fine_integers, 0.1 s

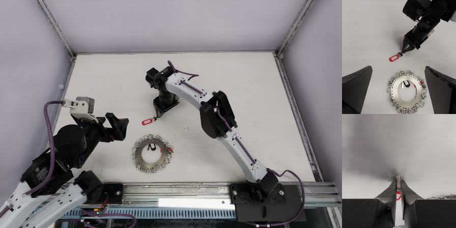R 350 71 14, 1 2 -100, -82 -57 -2, 7. L 196 208 253, 92 -28 -26, -21 -94 27, 88. Camera -122 9 848, 49 1 -87, 0 -100 -1
34975,7133,1364,-27641,14561,1,685,19590,20830,25269,22494,-138,16509,8780

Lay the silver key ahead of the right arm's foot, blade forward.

34614,3838,4038,-28285,13369,-61,0,19592,20832,25283,22491,-138,16514,8780
